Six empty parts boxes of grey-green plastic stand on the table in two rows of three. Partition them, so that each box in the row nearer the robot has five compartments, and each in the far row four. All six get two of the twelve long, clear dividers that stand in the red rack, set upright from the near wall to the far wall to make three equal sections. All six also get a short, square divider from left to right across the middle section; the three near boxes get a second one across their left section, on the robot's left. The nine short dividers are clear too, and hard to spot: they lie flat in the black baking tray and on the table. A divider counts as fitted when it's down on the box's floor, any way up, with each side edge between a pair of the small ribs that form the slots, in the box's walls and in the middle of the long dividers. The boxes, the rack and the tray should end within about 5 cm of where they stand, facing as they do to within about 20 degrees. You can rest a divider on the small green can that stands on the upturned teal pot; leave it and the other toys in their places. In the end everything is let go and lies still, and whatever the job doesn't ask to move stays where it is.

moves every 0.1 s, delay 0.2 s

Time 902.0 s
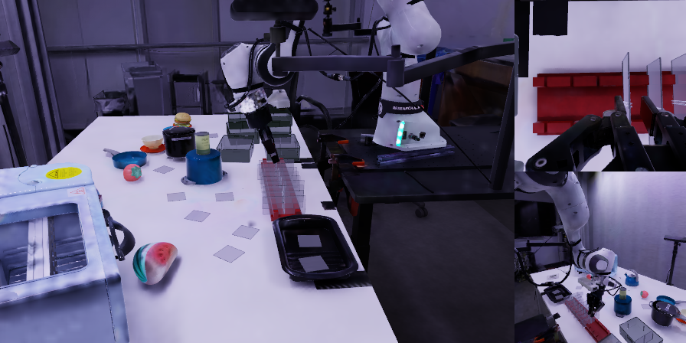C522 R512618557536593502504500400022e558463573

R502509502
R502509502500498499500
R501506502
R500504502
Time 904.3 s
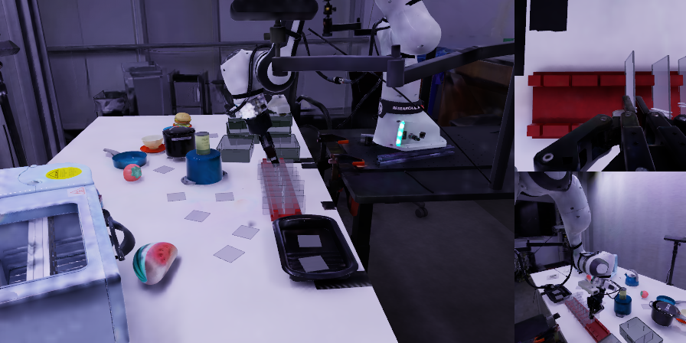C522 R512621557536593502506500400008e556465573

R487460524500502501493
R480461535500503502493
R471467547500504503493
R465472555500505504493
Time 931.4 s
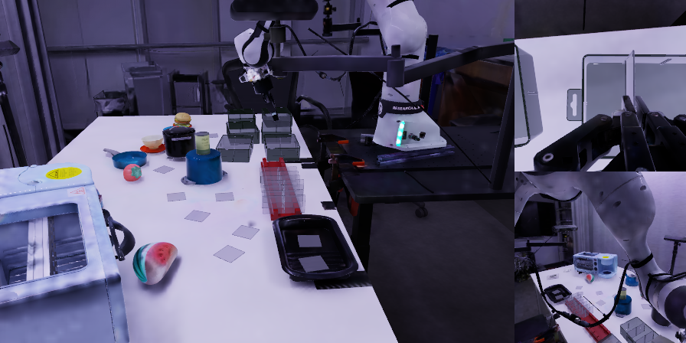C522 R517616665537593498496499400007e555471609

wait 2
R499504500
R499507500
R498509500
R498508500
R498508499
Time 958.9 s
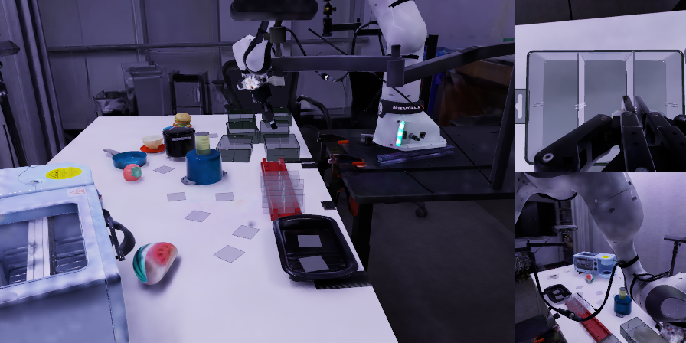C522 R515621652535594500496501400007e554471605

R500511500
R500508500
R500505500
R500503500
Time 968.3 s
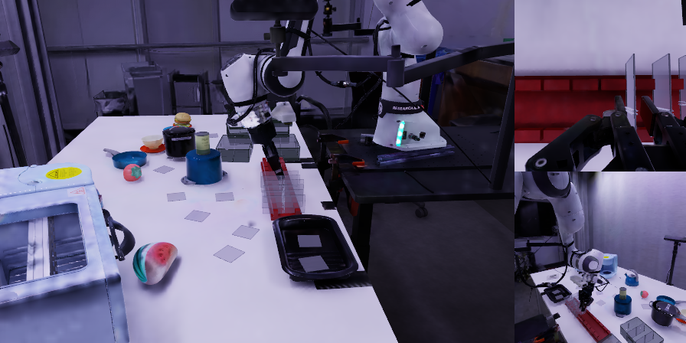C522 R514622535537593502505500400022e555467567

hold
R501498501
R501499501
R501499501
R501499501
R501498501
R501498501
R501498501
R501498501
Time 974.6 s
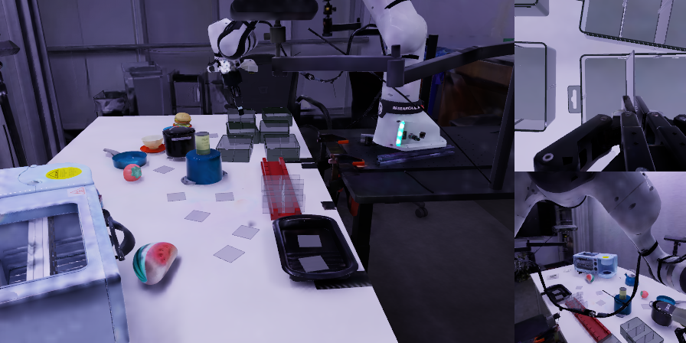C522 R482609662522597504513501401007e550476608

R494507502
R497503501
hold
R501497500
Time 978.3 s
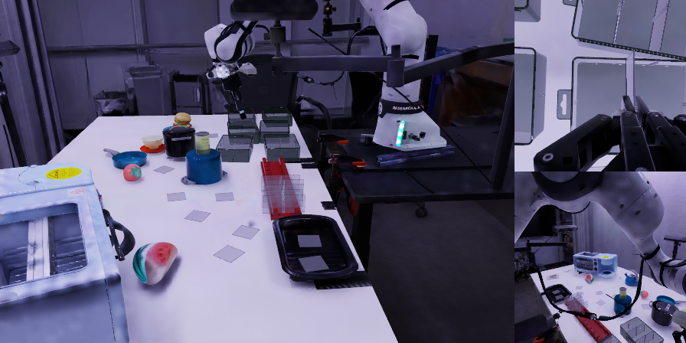C522 R484613660530595502514497401008e547480609

R496508511504501495493
R497506511504501496493
R497505510504501496493
R497504510504501496493
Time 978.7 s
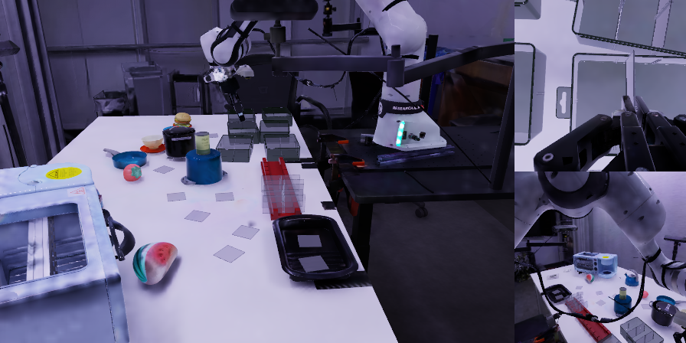C522 R484615661533594503515498401008e545483609

R496504508503500497493
R496503505
R497502503
R498500502
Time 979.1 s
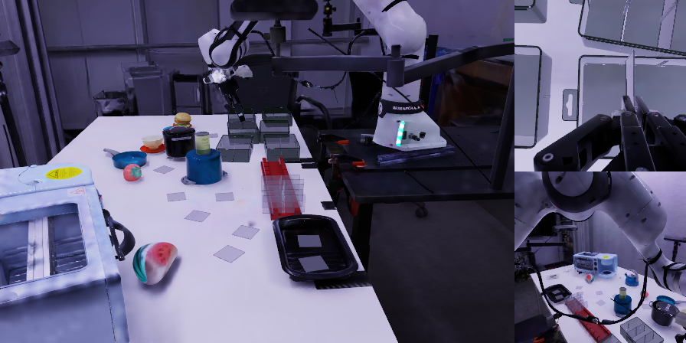C522 R483616663536593505514500401008e543485609

hold
hold
R501498499
R501499499
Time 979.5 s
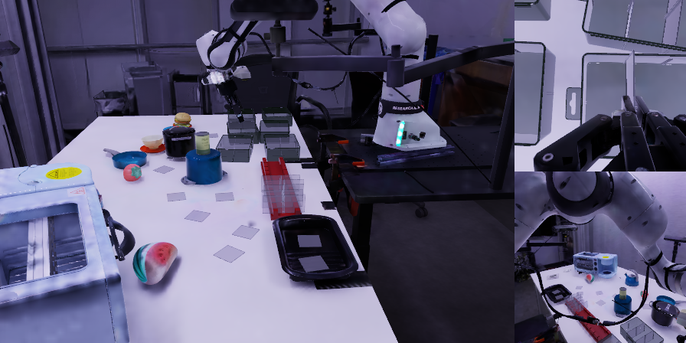C522 R483616663537593506514501401008e542487609

R502499499
R502499499
R502499499
R502499499
R502499499
R502499499
R502499499
R502499499
R502499499
R501499499
R500499498
R500499498
hold
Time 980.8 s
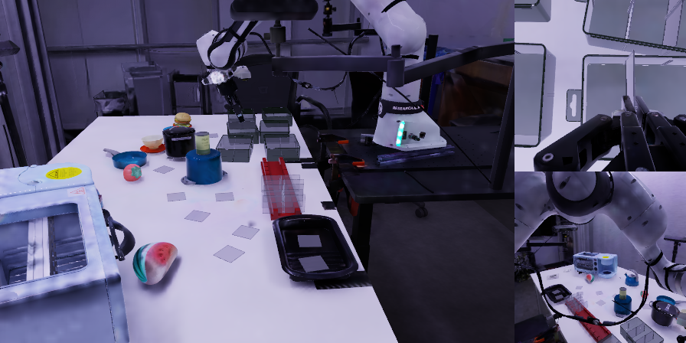C522 R483616664537593506514501401008e542486609

hold
hold
R498504499
R497507500
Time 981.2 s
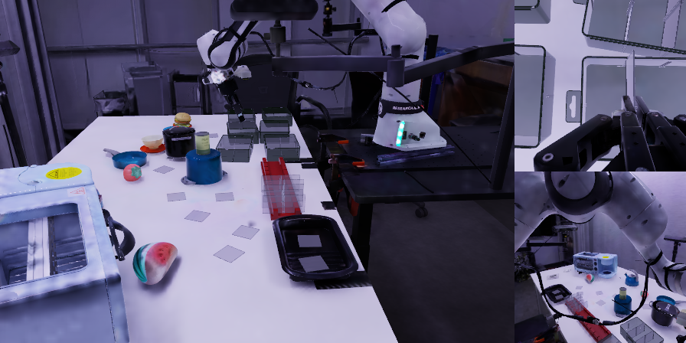C522 R483616663537593506514500401008e543486609

R497508500
R497507501
R497507501
R497507501
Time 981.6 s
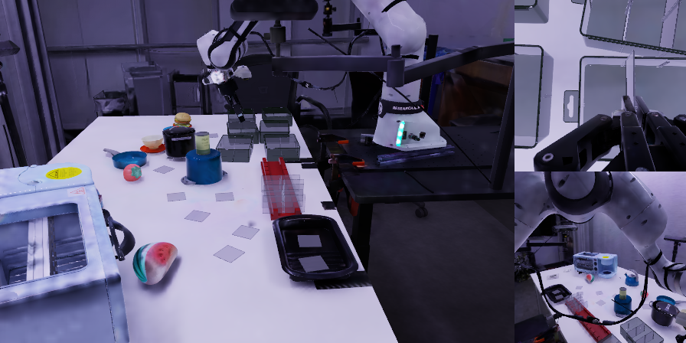C522 R483616663537593505514500401008e543486609

R497507501
R497506501
R497506502
R498505502
R498505502
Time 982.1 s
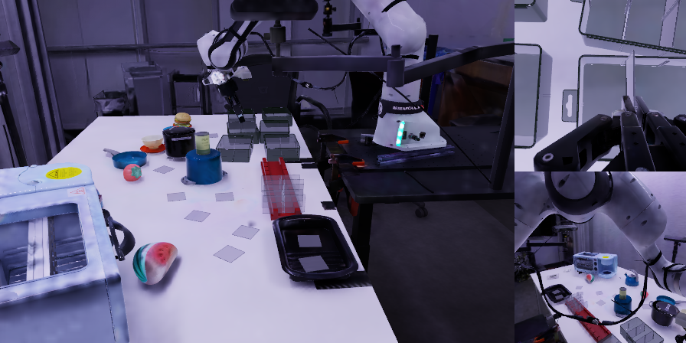C522 R483617663537593505514500401008e543486609

R498503501
R498502501
R497500501
R497499501
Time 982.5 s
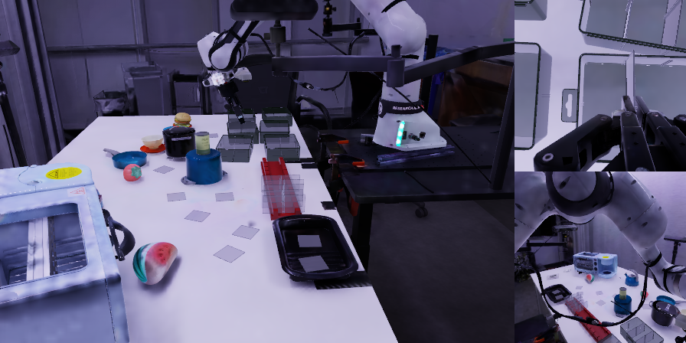C522 R483618663536593505514500401008e542487609

R498499501
hold
hold
hold
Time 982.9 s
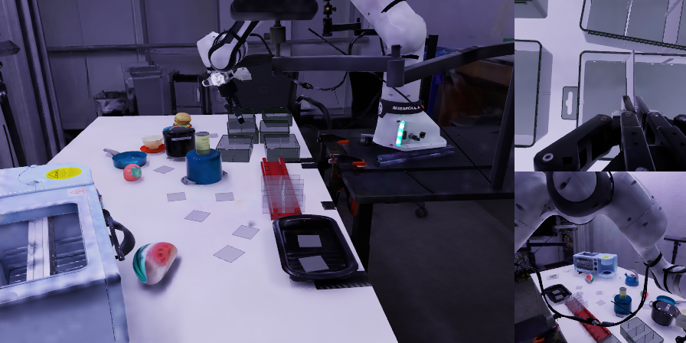C522 R483618663536593506514500401008e542487609

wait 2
R501496499
R501492499
R501489499
R502486499
R503489500500502499493
R505493501500504499493
R505496501500505499493
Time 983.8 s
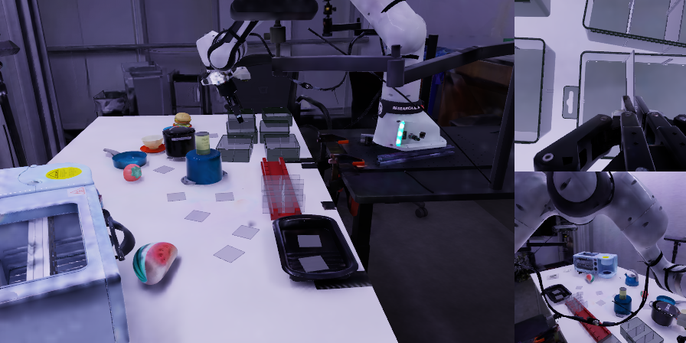C522 R482617664536593506514501401008e542487609

R505497500500505499493
R504497498500504499493
R503497497500503500493
R502498496
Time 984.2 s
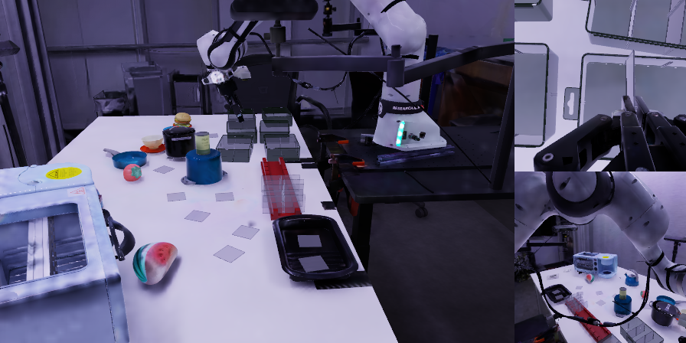C522 R483617665536593505512501401008e542487610

R502498496
R502497496
R502498496
R502497496
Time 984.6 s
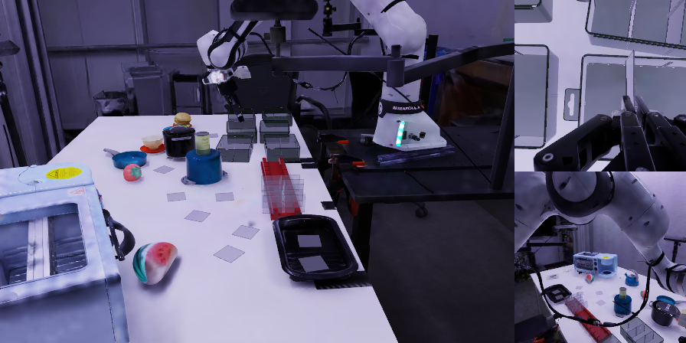C522 R483617665536593505512501401008e542487610

R502497497
R502497498
R502497498
R502497498
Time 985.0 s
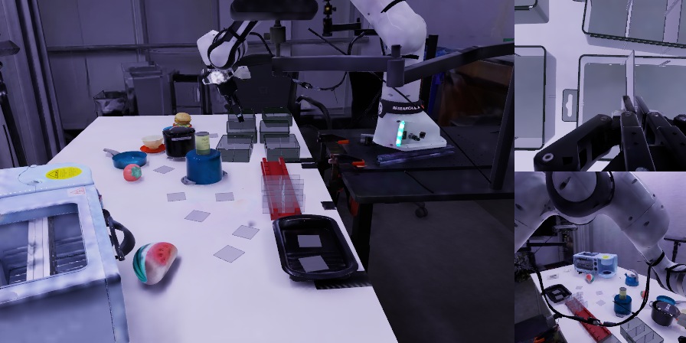C522 R483617664536593504510501400008e542487610

R502497499
R502498499
R502499499
R502499500
hold
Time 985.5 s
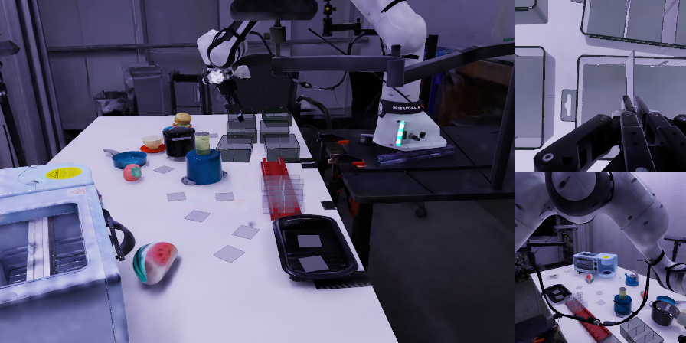C522 R483616664536593504510501400008e543486610

hold
hold
hold
hold
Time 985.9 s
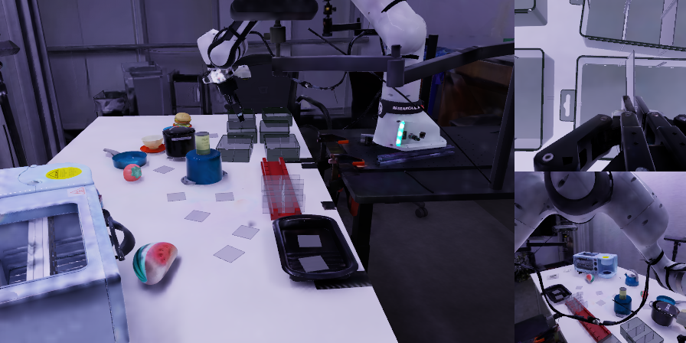C522 R483616664536593504510501400008e543486609

hold
R498501503500502500493
R497501506500503500493
R497501507500504500493
R496501506499503500493
R496502505
R495502504
R495503503
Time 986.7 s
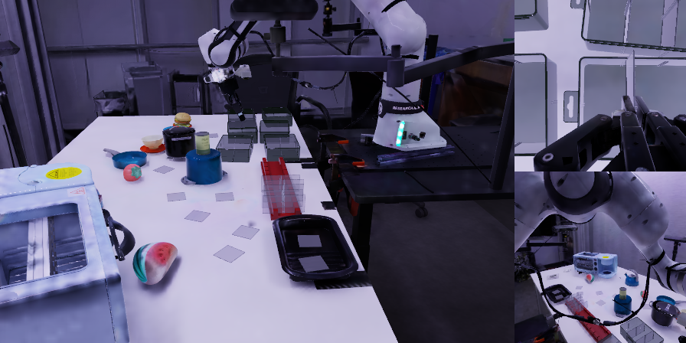C522 R484615665536593504507501400008e543486609

R495503503
R495503503
R495504504
R496505503
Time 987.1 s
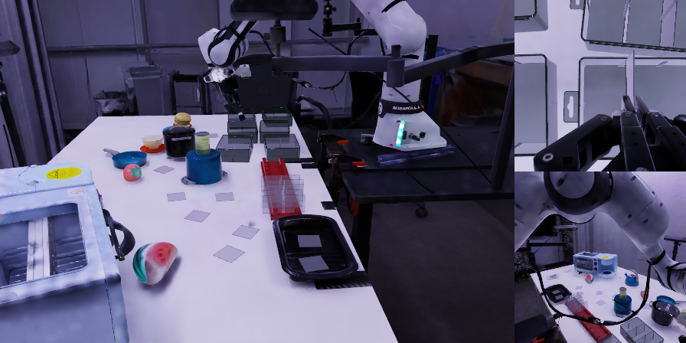C522 R484615665536593503506501400008e543486610

R497505502
R498504500
R498502499
hold
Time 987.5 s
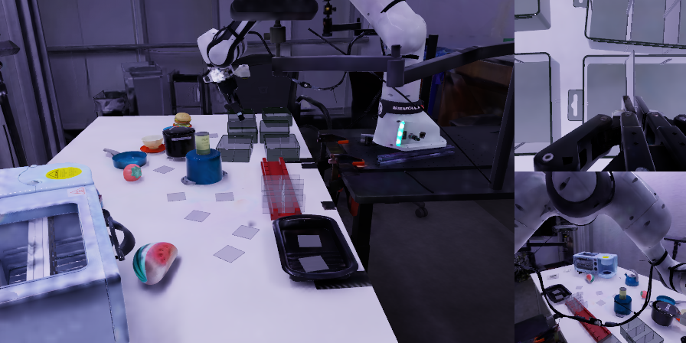C522 R483616666537593503506501400008e542487610

hold
hold
hold
hold
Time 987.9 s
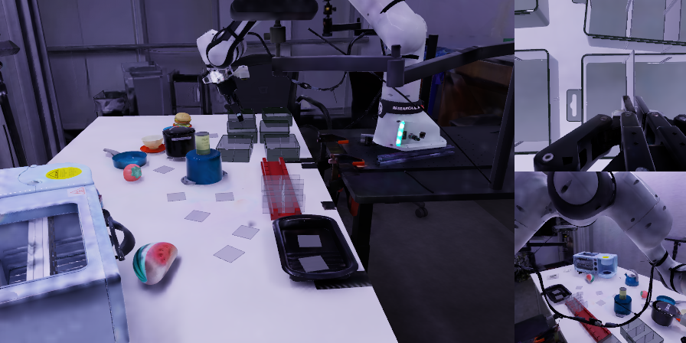C522 R482616666536593502506500400008e542488611

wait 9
R501502500
R501505500
R501506500
R501506499
R502506498
R502506498
R501506499
R501505500
R501505500
R500505500
